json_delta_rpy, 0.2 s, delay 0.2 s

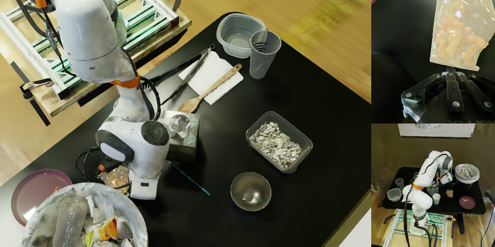R 507 -262 14, 0 -30 -95, -8 95 -30, 0. Camera 863 -366 1168, -35 30 -89, 64 77 0

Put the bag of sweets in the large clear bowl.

{"arm": {"position": {"x": -12.8, "y": -2.2, "z": 0.0}, "rotation": {"roll": 0.0, "pitch": 0.1, "yaw": 0.2}}}
